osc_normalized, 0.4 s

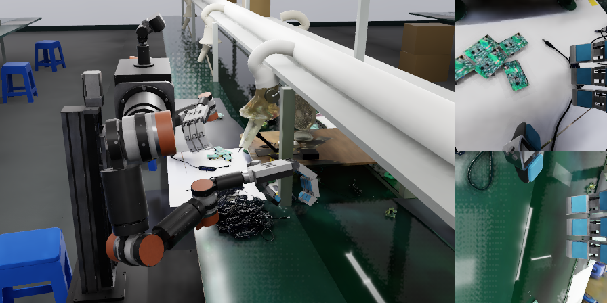R 432 -361 148, 26 -14 -95, -85 44 -30, 53, tips -100 -59 140, -108 -125 141, -84 -144 139, -57 -160 135. L 203 407 75, 32 0 -95, 19 -98 7, 64, tips -102 58 140, -114 138 143, -85 151 141, -54 162 136. Camera 42 -1768 838, 13 93 -34, 99 -14 0

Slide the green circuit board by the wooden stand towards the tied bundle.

[-0.009, 0.118, -0.015, 0.004, 0.014, 0.159, 0.24, 0.000, 0.000, 0.000, 0.000, 0.000, 0.000, 0.000, 0.000, 0.000, 0.000, 0.000, 0.000, 0.127, -0.031, 0.007, 0.012, -0.096, -0.146, 0.11, 0.000, 0.000, 0.000, 0.000, 0.000, 0.000, 0.000, 0.000, 0.000, 0.000, 0.000, 0.000]
